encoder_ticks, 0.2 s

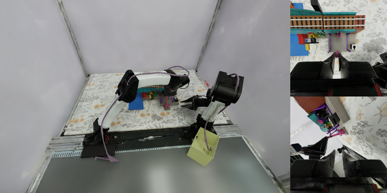R joints -35 77 24 -41 -64 19, 184 -238 88, 50 75 -44, -55 -11 -83, 23. L joints -70 132 121 -60 -39 -62, 255 -142 114, 68 -2 -73, -2 -100 0, 13. Camera -381 67 707, 73 -6 -69, -8 -100 0
1646,2919,2318,1581,1322,2270,23,1253,3550,3420,1368,1608,1344,13

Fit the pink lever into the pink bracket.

1646,2919,2318,1581,1322,2270,24,1269,3576,3430,1397,1585,1368,10
